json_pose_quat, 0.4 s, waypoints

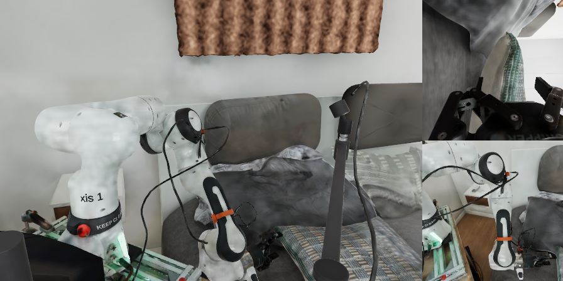R 490 -351 98, 89 -44 -8, 6 -6 100, 88. Camera -457 -546 830, 84 43 -33, 45 -89 0
{"arm": {"position": [0.490, -0.351, 0.098], "rotation": [0.572, 0.630, 0.376, 0.366], "gripper": 0.088}}

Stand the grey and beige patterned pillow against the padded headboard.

{"arm": {"position": [0.552, -0.382, 0.093], "rotation": [0.567, 0.638, 0.379, 0.358]}}
